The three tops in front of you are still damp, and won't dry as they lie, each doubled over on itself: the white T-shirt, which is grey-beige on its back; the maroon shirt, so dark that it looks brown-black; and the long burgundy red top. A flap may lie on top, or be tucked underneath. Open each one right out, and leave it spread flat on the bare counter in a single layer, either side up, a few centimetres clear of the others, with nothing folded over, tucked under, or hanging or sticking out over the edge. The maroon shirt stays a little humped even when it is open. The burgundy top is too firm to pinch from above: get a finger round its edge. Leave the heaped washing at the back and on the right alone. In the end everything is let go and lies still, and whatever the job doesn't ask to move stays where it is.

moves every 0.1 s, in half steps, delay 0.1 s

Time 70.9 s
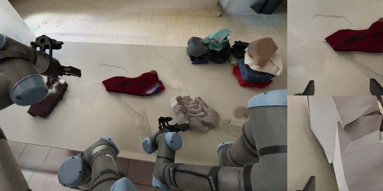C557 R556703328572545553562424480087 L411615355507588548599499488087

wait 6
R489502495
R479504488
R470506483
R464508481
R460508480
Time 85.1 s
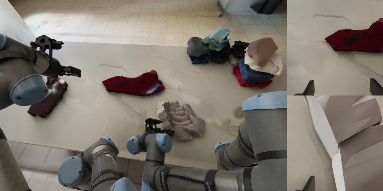C557 R529707319558568546581448475087 L411615355507588548599499488087

R490502499
R490502499499500506500
R490502499499500506500
R490502499499500506500
R490502501
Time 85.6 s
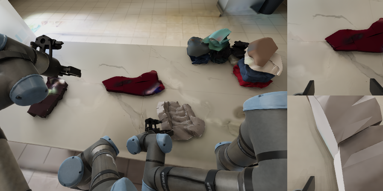C557 R527708319555569546583450475087 L411615355507588548599499488087

R490502501501500506500
R490502501
R490504501501500506500
R492504499
R494502499
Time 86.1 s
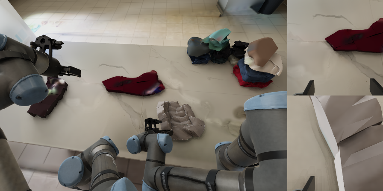C557 R526708319554571546584452475087 L411615355507588548599499488087

R496502498
hold
hold
hold
hold
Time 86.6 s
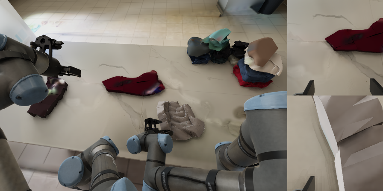C557 R525708319553571546585453475087 L411615355507588548599499488087

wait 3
L504500502
L515504509496504498500
L530508517492510497500
L551514530486516495500
L576520539481524494500
L603530549475530494500
L632540556469536495500
